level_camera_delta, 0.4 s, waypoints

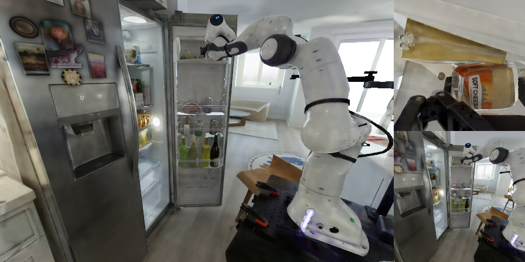R 87 -170 1259, -1 35 94, -97 24 -10, 78. Camera 1344, 1 31 95, 100 -2 0

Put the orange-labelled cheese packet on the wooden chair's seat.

R497500501498498499499
